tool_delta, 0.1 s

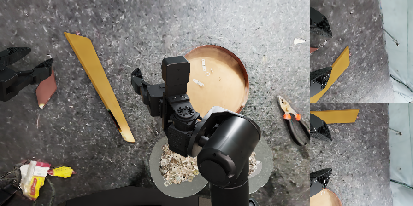R 48 769 121, -20 77 61, 98 12 17, 58. L -232 775 153, 44 71 55, 88 -22 -42, 63. Camera 873, 8 100 4, 100 -8 0

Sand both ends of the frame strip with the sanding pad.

R493469514501490495499 L483502501500487504499
